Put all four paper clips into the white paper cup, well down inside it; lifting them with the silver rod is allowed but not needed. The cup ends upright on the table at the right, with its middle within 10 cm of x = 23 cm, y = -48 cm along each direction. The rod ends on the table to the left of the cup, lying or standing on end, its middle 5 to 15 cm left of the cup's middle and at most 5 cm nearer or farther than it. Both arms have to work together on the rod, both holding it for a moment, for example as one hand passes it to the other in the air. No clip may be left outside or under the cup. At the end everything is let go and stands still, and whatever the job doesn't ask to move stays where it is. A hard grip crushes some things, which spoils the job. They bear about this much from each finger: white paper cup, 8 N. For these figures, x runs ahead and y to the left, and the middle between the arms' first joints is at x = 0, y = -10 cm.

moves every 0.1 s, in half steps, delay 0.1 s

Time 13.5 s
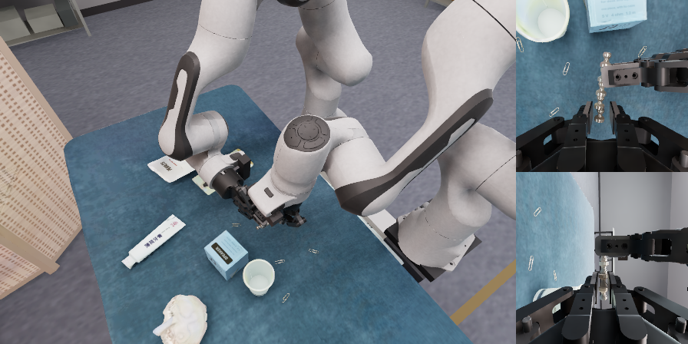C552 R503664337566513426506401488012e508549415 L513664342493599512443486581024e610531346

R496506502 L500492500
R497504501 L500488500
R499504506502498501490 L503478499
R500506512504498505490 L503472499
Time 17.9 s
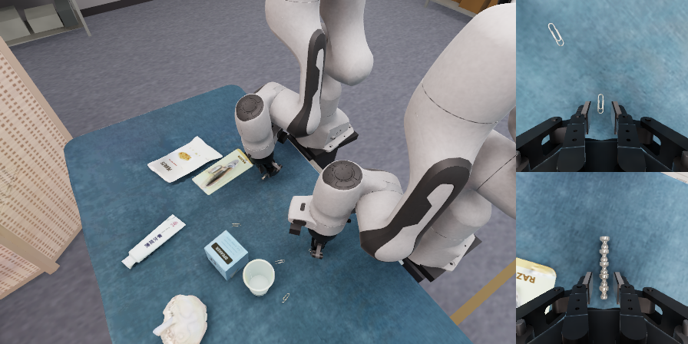C552 R507695401514597518580499440026e536533429 L539693333500600501525500597024e593534333

hold
L500506500
L498512499
L498514499
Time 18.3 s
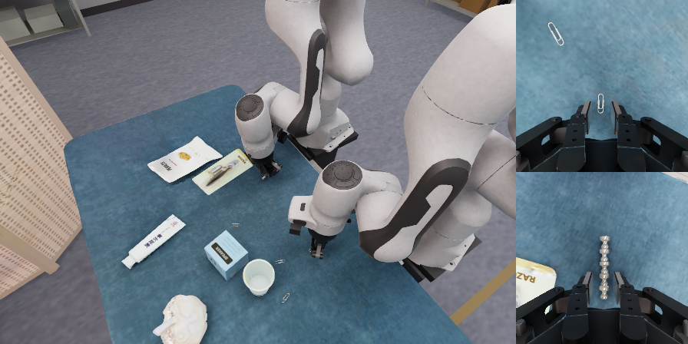C552 R507695401514597518580499440026e536533429 L539693333500600500525500597024e593534333

L498512499
L500508500
L499508502
L497508501
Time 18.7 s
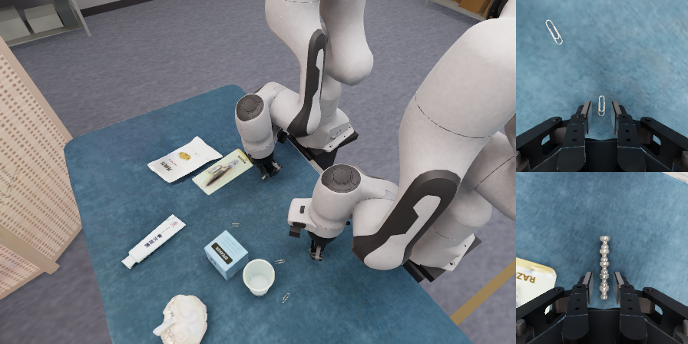C552 R507695401514597517580499440026e536533429 L539696333500600500525500597024e589535330

L497508501
L499506502
L501506503
L499506502
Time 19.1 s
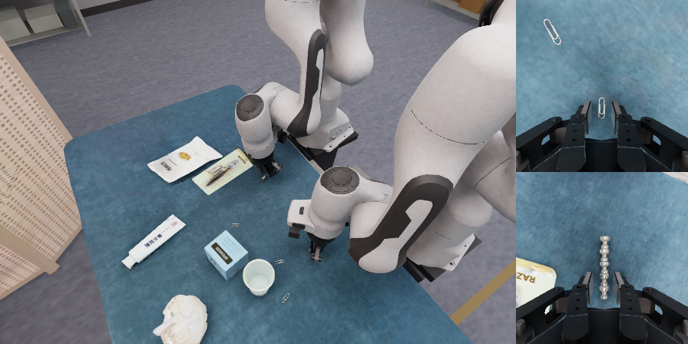C552 R507695401514597517580499440026e536533429 L539697333500600500525500597024e587536329

L498508499
L500500500
L500500500
L500498500
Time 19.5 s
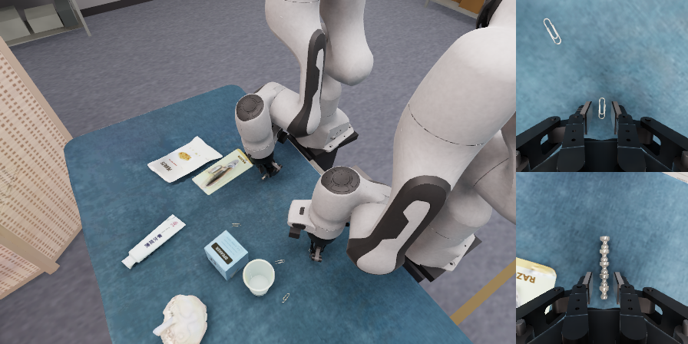C552 R507695401514597517580499440026e536533429 L539697333500600500525500597024e587536329

hold
L500498500500500500476
L498500499500500500476
L500500500500500500480
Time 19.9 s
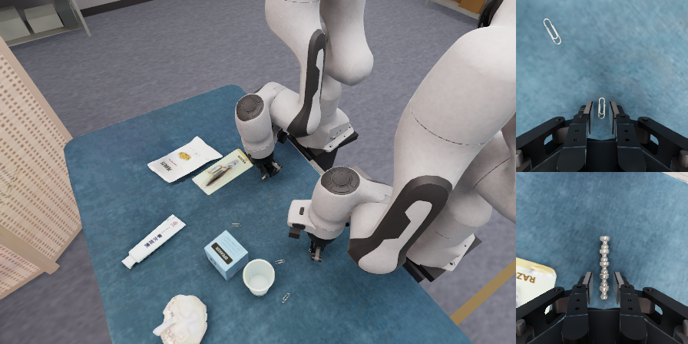C552 R507695401514597517580499440026e536533429 L539697333500600500525500597010e587536329

L500500500500500500490
L500500500500500500493
L500500500500500500493
R500492500 L500492500500500500493
R500486500 L500486500
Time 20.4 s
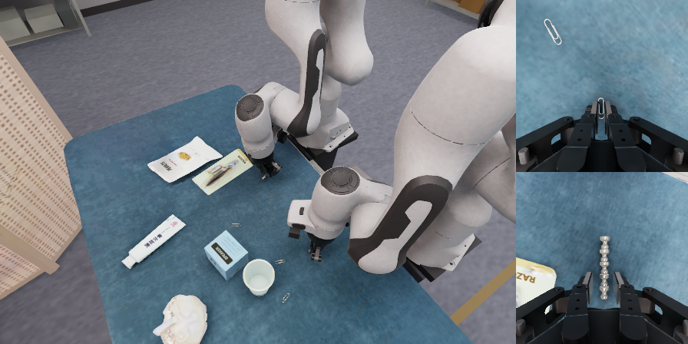C552 R507695401514597517580499440026e538533430 L539697333500600500525499597007e589535330

R500466500 L496468495
R502450501 L493456493
R500440507 L480450487498498499493
R500440514 L470450484498496499493
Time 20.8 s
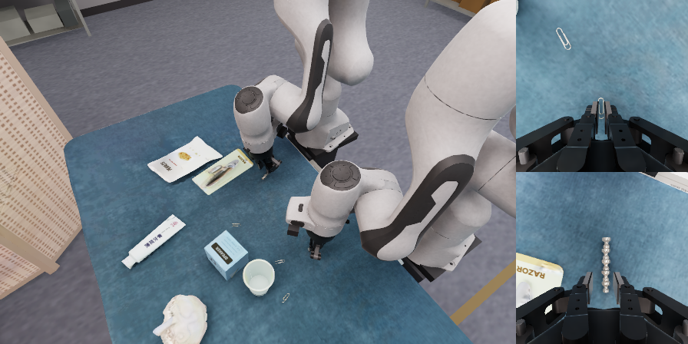C552 R506688401514598517580500440026e544531435 L537690332500600500524500597007e595533334

R494452532501496498500 L454456476500496500493
R488460542 L451460469502494501493
R481470557500496500500 L451464469
R479474560500494500500 L451462469501496498493
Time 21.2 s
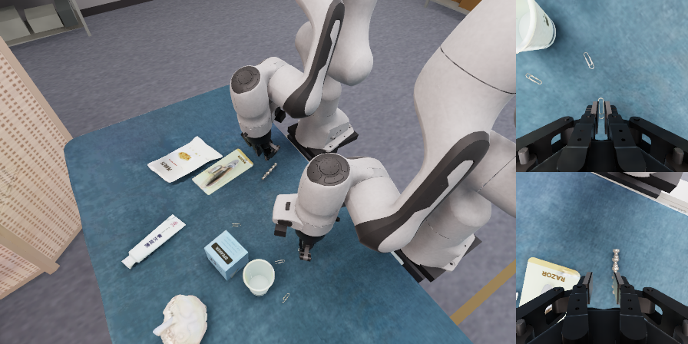C552 R503678409513597518581500442026e559530446 L527680326499600500520500598007e601532339

R482474564500494500500 L451460469499494497493
R480474563500494500500 L449460468498494499493
R478474562498494499500 L447468467498494499493
R480476563498494499500 L446478469500494500493
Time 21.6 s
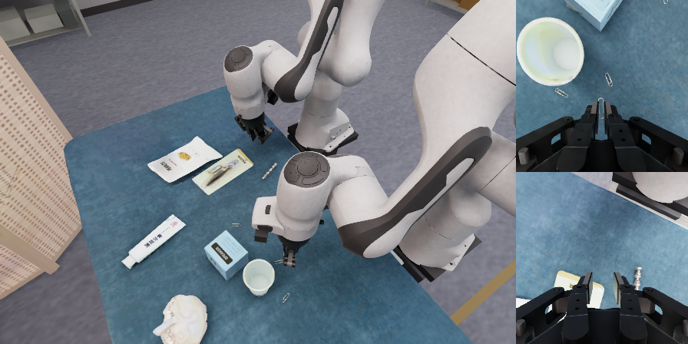C552 R498673422513597519584499445026e567532454 L516672320500600500516500599007e600532336

R481474561499494502500 L442490464500494500493
R482472559499494502500e533522572 L441496463500494500493
R483474558499494502500 L446500469
R481476561500494500500 L451500472499496497493
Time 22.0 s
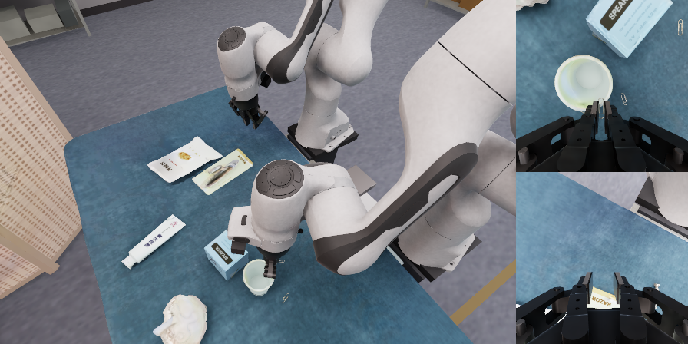C552 R494668435512598519586500449026e572535464 L504671313499600500513500599007e594534330

R478476562501494498500 L468500480
R479474560499494497500 L478498486
R480472558498494499500 L492500495
R482474559500494500500
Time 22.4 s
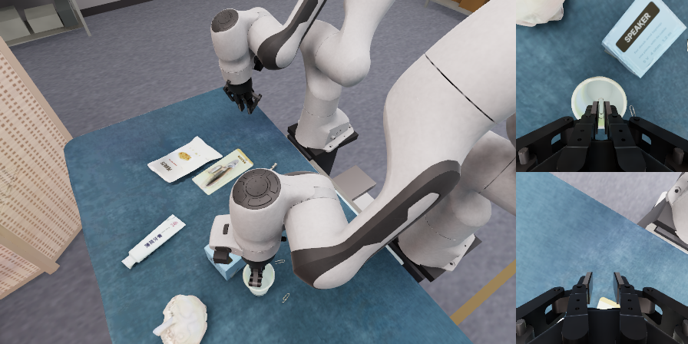C552 R489663448511597520588499452026e577537466 L499670310500600500511500599007e590535326

R481476561500494500500
R479476560500494500500
R477474559498494499500
R480474558498494499500
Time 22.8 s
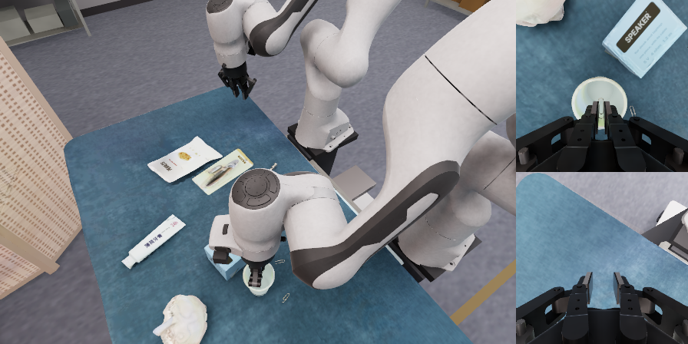C552 R484658461510597520590500456026e581538466 L499671310500600500511500599007e590535326

R480474558498494499500
R479476560500494500500
R489486533
R490488527499496497500
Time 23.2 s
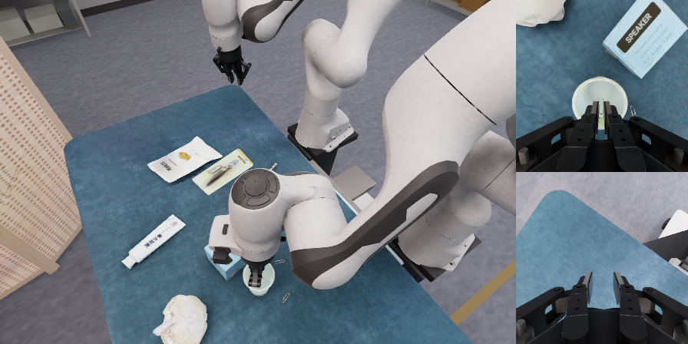C552 R480653472509598520591500458026e581539466 L499671310500600500511500599007e590535326

R490488527
R486484538500496500500
R492490524e500504512
R497496512e502504513
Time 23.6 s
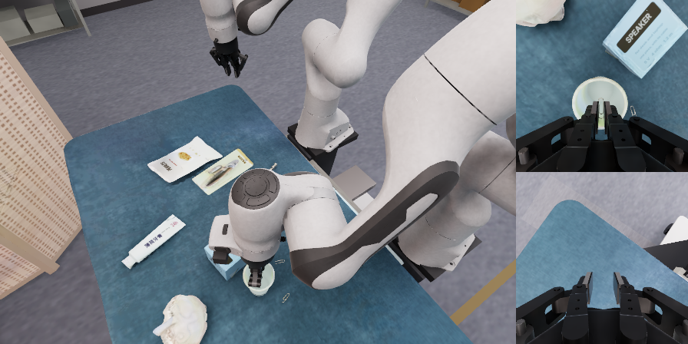C552 R478651479509597521592500461026e580538466 L499671310500600500511500599007e590535326

R495494511
R494490517498498499500
R496492514
R495494511
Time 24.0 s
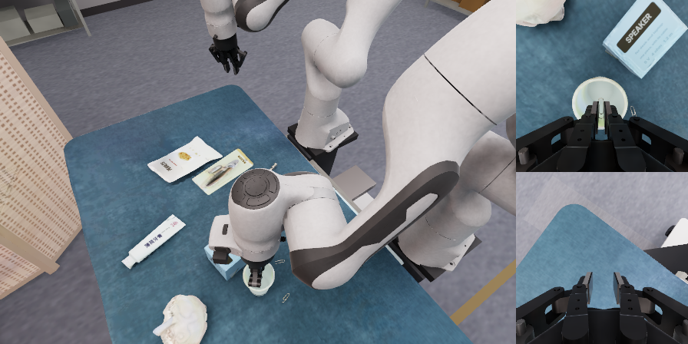C552 R477650482509598520592500462026e580539467 L499671310500600500511500599007e590535326

R497496505
R497496508501498498500
R497496508
R497494508
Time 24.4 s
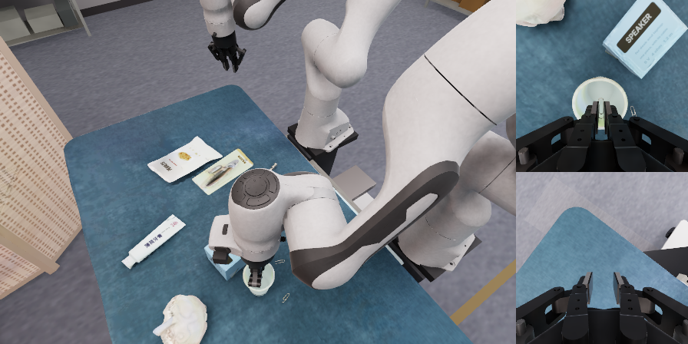C552 R476649484509597521593500462026e580538467 L499671310500600500511500599007e590535326

R499496502
R501500498
hold
hold
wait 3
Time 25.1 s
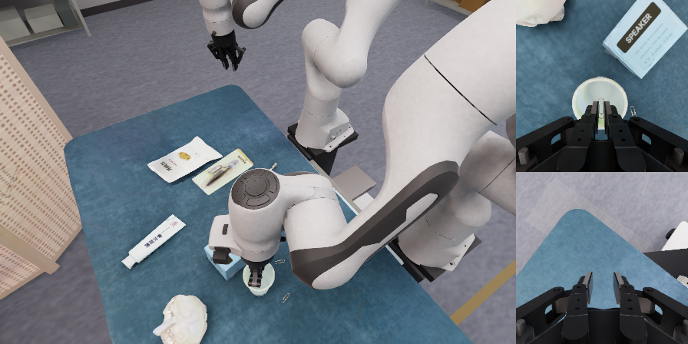C552 R476649484509597521593500462026e579538467 L499671310500600500511500599007e589536326

hold
L504510498
L505522496
L504534498
L500538500
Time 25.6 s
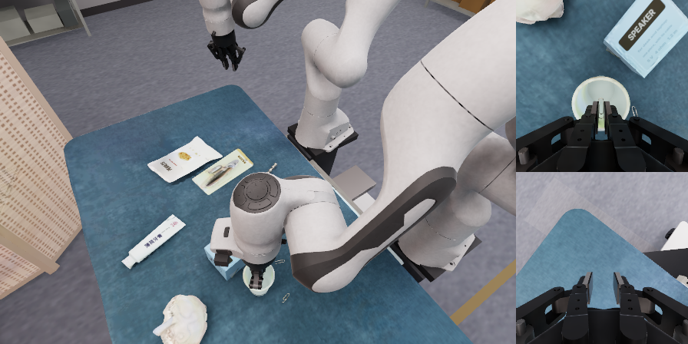C552 R476649484509597521593499462026e579538467 L500675310501600500511500599007e588536324

L500528500
L500520500
L499508497499498502514
L500506500
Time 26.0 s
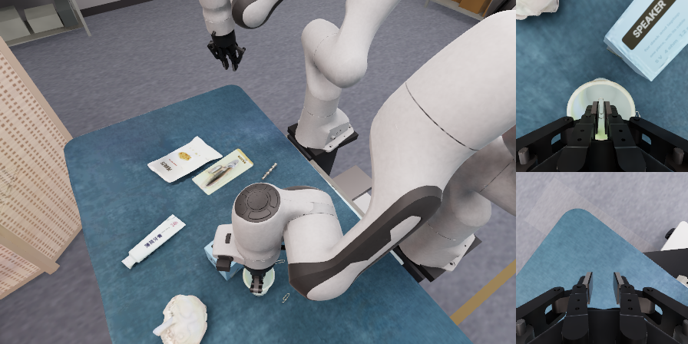C552 R476649484509597521593499462026e579538467 L500679310500600500511500599007e585538322

L502502501
L502498501500500500493
L500490500500500500489
L500484500500500500493
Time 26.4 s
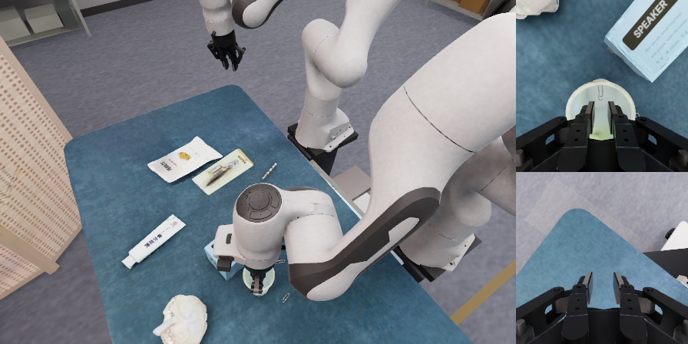C552 R476649484509597521593499462026e579538467 L500679310500600500510500599010e585538322

L502468501
L503456502
L501450510501498498514
L497454520501496498514
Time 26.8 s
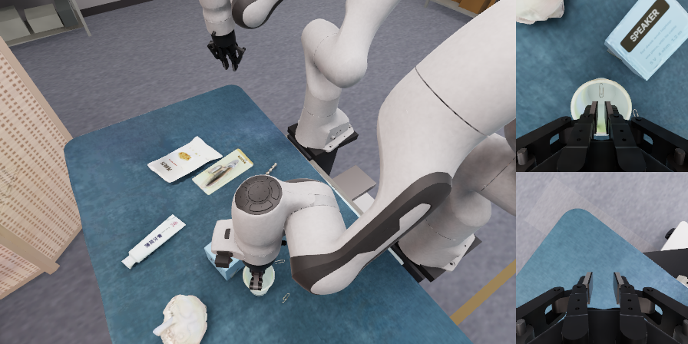C552 R476649484509597521593499462026e579538467 L499672310500600499509501600013e588536325

L488474538503492499510
L485490547502486501500
L481504557500484500500
L476508561500484500500
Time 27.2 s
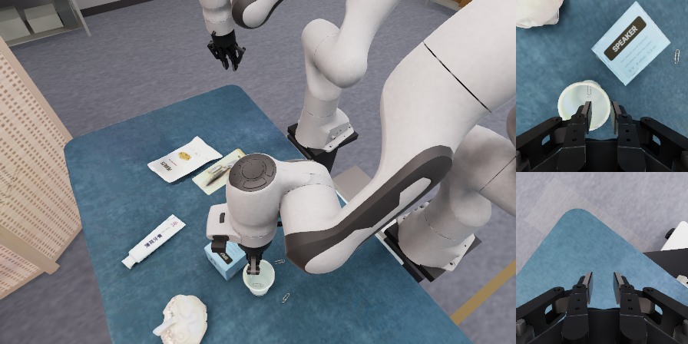C552 R476649484509597521593499462026e579538467 L497669318499600500502500600024e590535329

L474512561500484500500
L477512559500482500500
L479510557500482500500
L476508561500484500500
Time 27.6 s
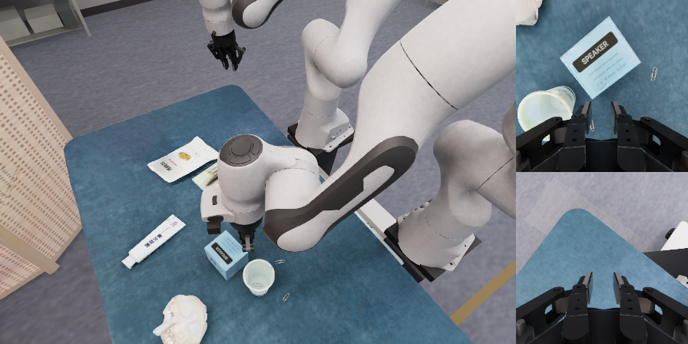C552 R476649484509597521593499462026e579538467 L492671332499600500487500599024e585537329

L475510560500484500500
L477512559498482499500
L479520553499482497500
L479524548500484500500
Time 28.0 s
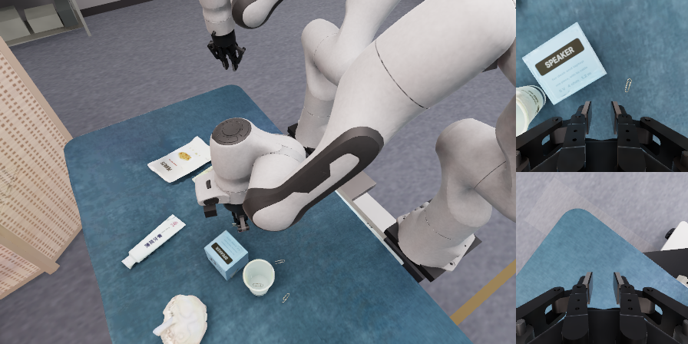C552 R476649484509597521593499462026e579538467 L487674345500600500475500597024e578540330

L481536542500484500500
L484544537500484500500
L490528520500490500500
L491526511500494500500
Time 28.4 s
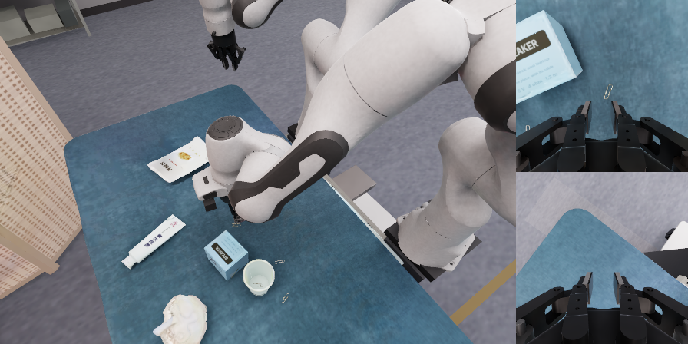C552 R476649484509597521593499462026e579538467 L484682353500600500465500594024e571544330

L494526506499494502500
L493536515500494500500
L495524511
L496512500
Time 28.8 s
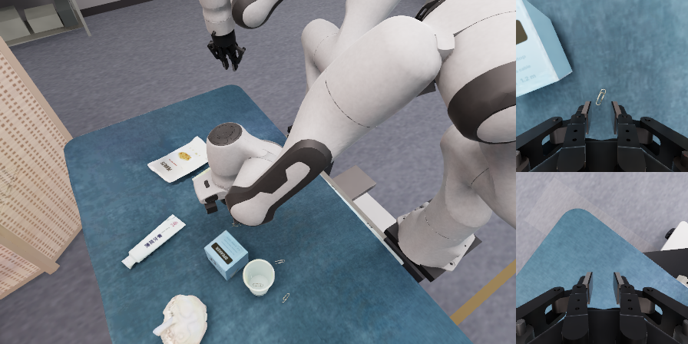C552 R476649484509597521593499462026e579538467 L483688355500600500462500592024e567547330

L497510498
L501516503
L498516503500498500500
L496512502
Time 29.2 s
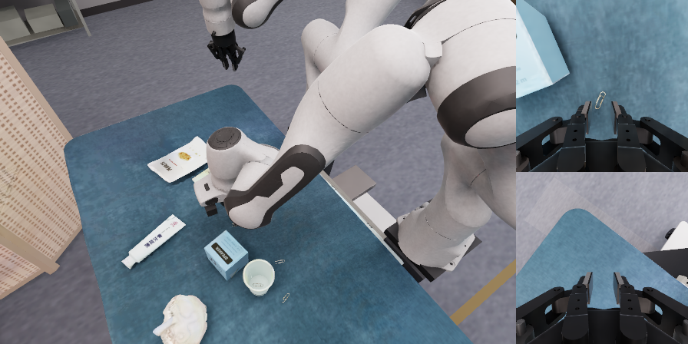C552 R476649484509597521593499462026e579538467 L483691355500600500461500592024e564549330

L497506501
L499510502
L498510499
L498508499
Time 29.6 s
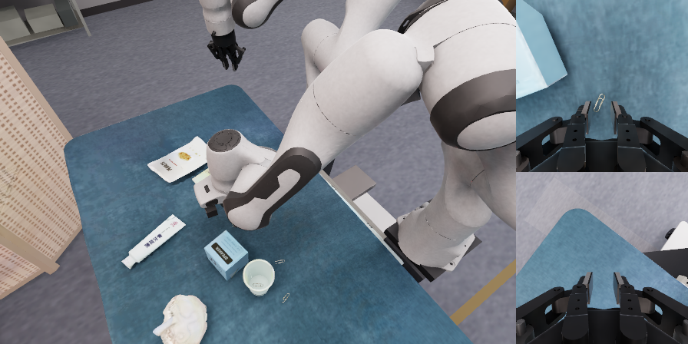C552 R476649484509597521593499462026e579538467 L483693355500600500461500592024e563550331

hold
hold
hold
hold
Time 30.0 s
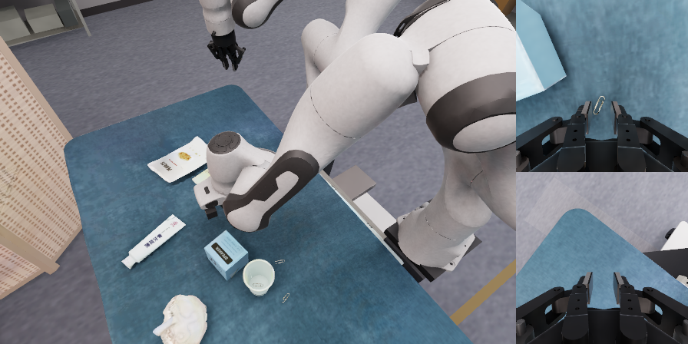C552 R476649484509597521593499462026e579538467 L483694355500600500461500592024e562551330

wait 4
L503506499
L504510498
L502512497
L499512497
L498512499
L497510501
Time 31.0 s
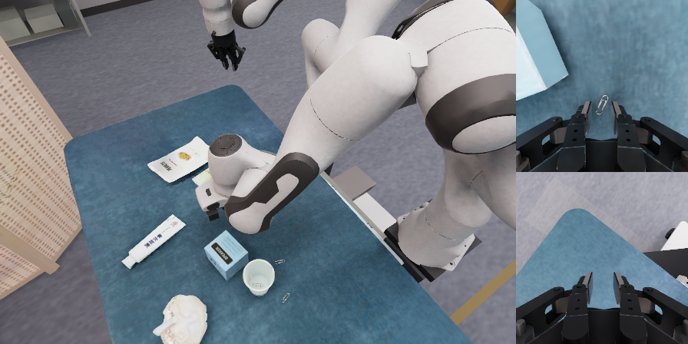C552 R476649484509597521593499462026e579538467 L484695354500600500461500592024e562551330

L497510501
L496510500
L496510500
L496510500
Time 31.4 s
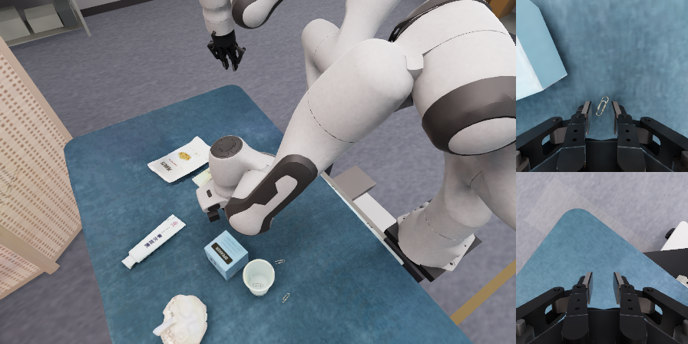C552 R476649484509597521593499462026e579538467 L484697354500600500461500592024e561552330

L497508501
L497510501
L500500500
hold
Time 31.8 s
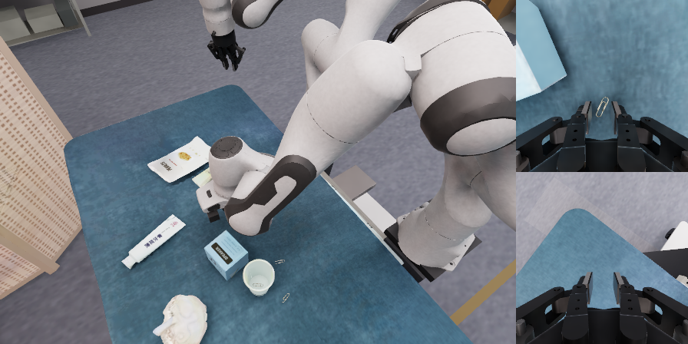C552 R476649484509597521593499462026e579538467 L484697354500600500461501592024e561552330

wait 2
L498500499500500500476
L498500499500500500476
L497500501500500500481
L499502502500500500490
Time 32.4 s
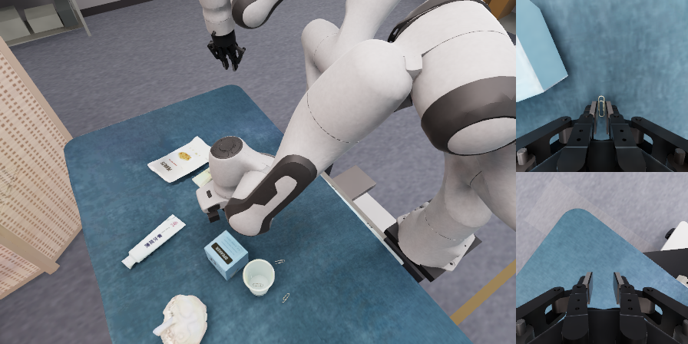C552 R476649484509597521593499462026e579538467 L484697354500600500461500592007e561552330

L499502502500500500493
L498502499500500500493
L498502499500500500493
L500494500
L500488500
L500466500
L503448499
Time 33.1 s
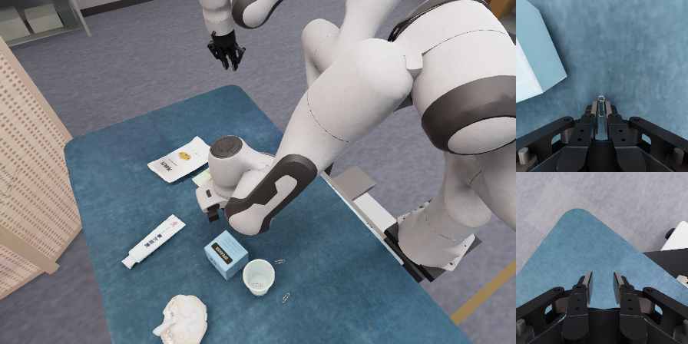C552 R476649484509597521593499462026e579538467 L483696354500600500461500592007e562551331

L508434491500502500493
L512432484501506498493
L514436473501508498493
L515440469501510498493
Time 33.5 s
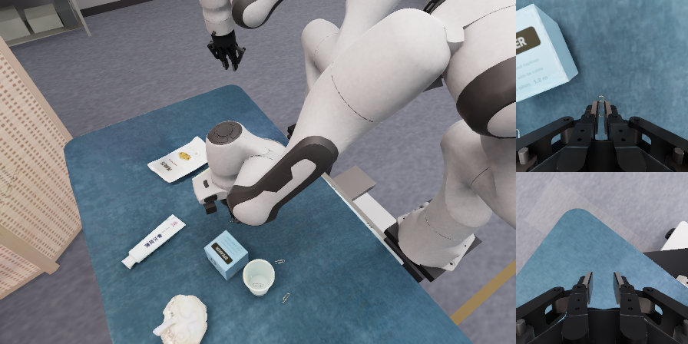C552 R476649484509597521593499462026e579538467 L484681351500600500464500593007e571544331

L521452459500510500493
L525462452500512500493
L526476443500512500493
L526484439501512498493
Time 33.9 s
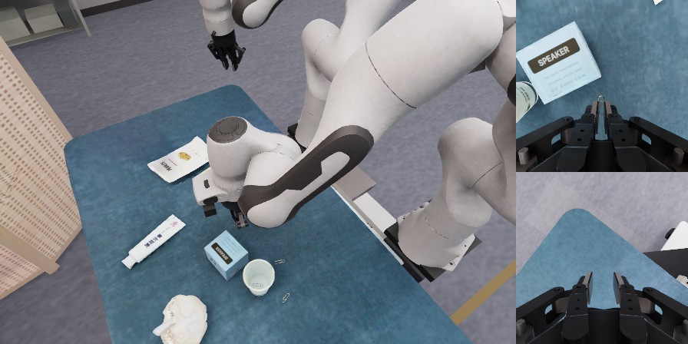C552 R476649484509597521593499462026e579538467 L487674343500600500471500596007e579540330

L527490437501512498493
L528488435500512500493
L527488437500512500493
L527492437500510500493
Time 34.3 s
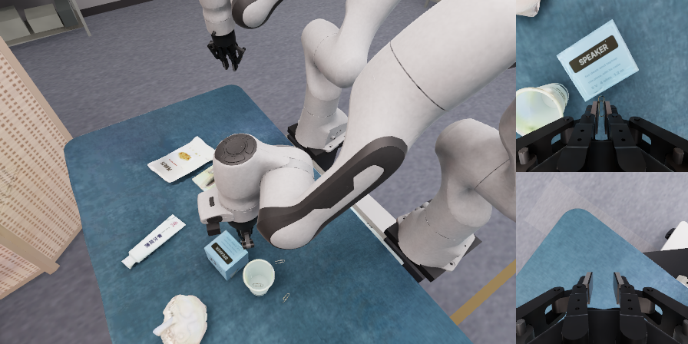C552 R476649484509597521593499462026e579538467 L492671328500600500481500598007e584537329

L516496463
L516498467500506500493
L515496469499508502493
L519498458499506502493
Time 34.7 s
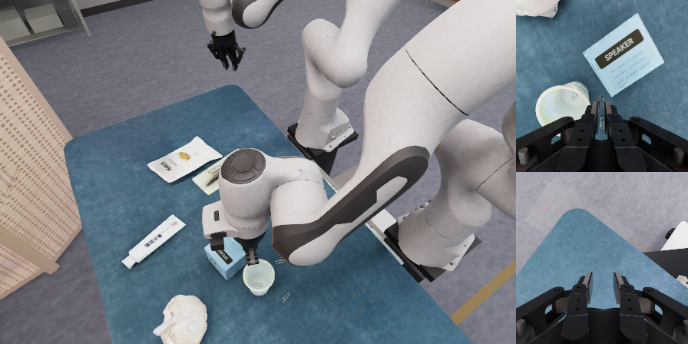C552 R476649484509597521593499462026e579538467 L495671320500600501486499599007e587536328

L514498473
L510498487500504500493
L509496485
L511498479500504500493
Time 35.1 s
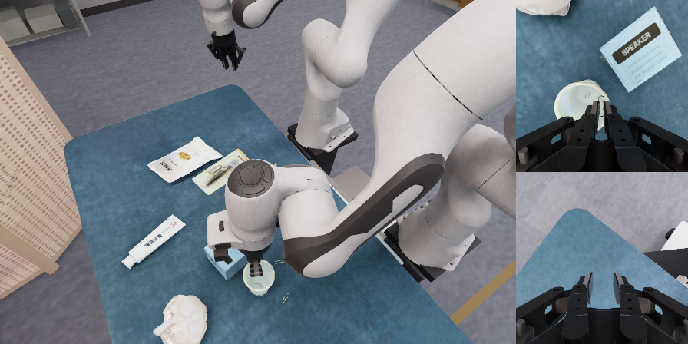C552 R476649484509597521593499462026e579538467 L497671315500600500488500599007e588536328

L510498480
L507498488
L506498490498502499493
L507498488
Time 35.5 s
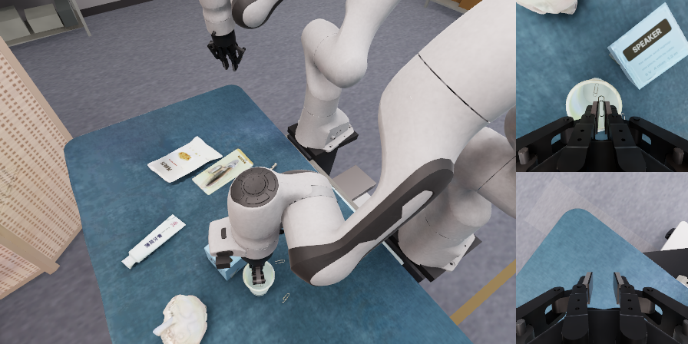C552 R476649484509597521593499462026e579538467 L498671312500600501490499600007e589536327

L508498486498504499493
L507498488
L507496493
L504496498
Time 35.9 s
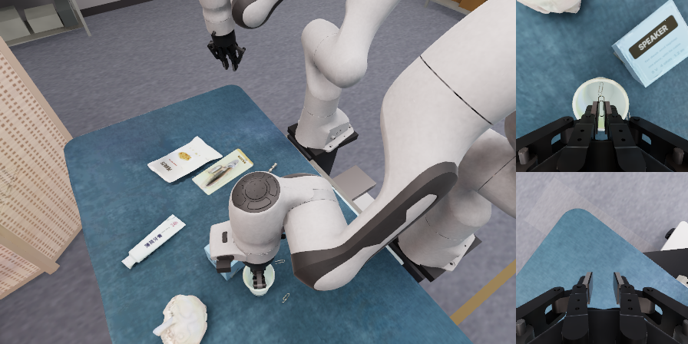C552 R476649484509597521593499462026e579538467 L499671310500600500492500600007e589536327

L506496499
L504498500
L504498500
L503498499
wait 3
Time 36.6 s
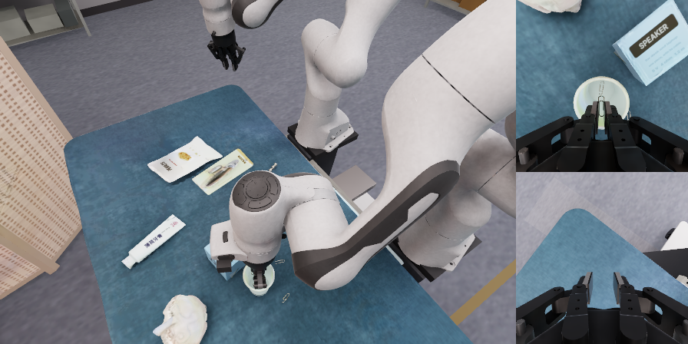C552 R476649484509597521593499462026e579538467 L499671310500600500492500600007e589536327

L503510499
L503520499
L500534500
L496542500
L497534498
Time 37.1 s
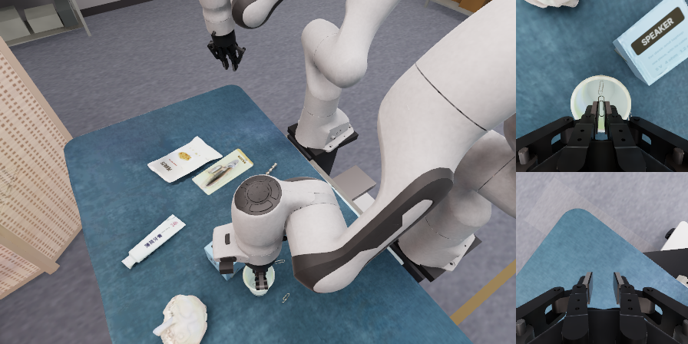C552 R476649484509597521593499462026e579538467 L500676310501600500492500600007e587537325

L497522498
L496510500502500501514
L496508500
L496506500
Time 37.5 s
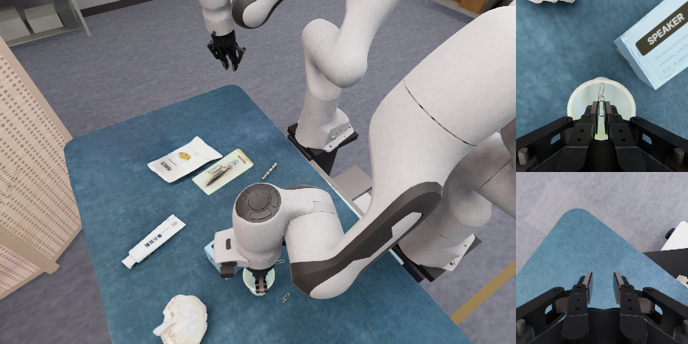C552 R476649484509597521593499462026e579538467 L500679310501600500492500600017e584538323

L497500498500500500493
L498494499500500500489
L498488499500500500493
L500472500
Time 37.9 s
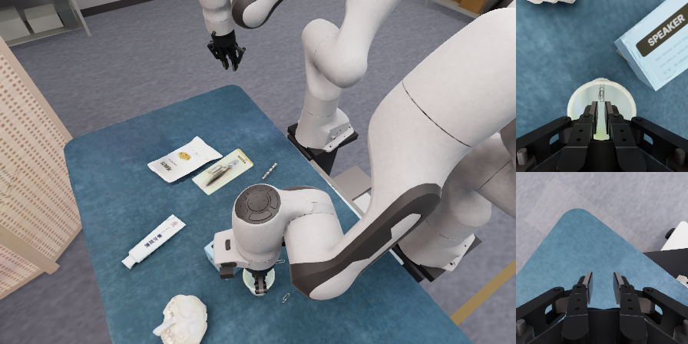C552 R476649484509597521593499462026e579538467 L500678309500600500492500600010e585537324

L499460502
L506454509500498500514
L512458515500494500514
L525478527502490501510
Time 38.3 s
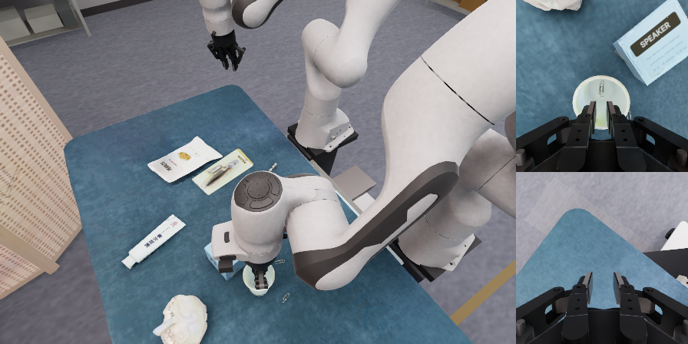C552 R476649484509597521593499462026e579538467 L501670311500600500490501599023e591535328

L532492536502486501500
L538510545502482501500
L537514547500480500500
L531526541500480500500
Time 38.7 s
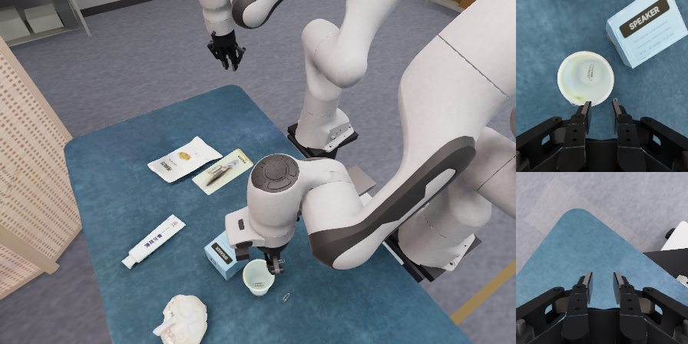C552 R476649484509597521593499462026e579538467 L508670319501600500477500597024e596533333

L527534533499482502500
L519548523501482503500
L514558518502480501500
L502538508502490501500
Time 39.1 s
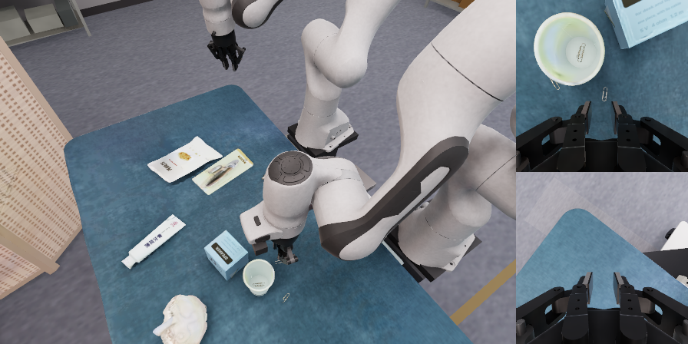C552 R476649484509597521593499462026e579538467 L514679325500600500463500593024e594533333

L498534503500494500500
L499530502499492502500
L501542506500492500500
L500530504
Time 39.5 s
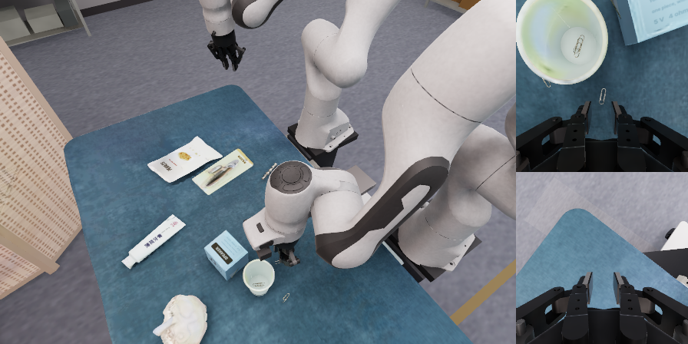C552 R476649484509597521593499462026e579538467 L514686326500600501459500591024e589535329

L498518499
L496514500
L498522503
L497520501500498500500
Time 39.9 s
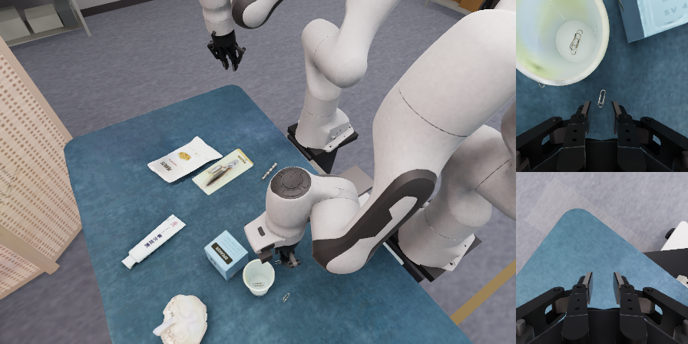C552 R476649484509597521593499462026e579538467 L515689326501600500458500591024e585537327

L496516500
L496510500
L497512501
L498516499
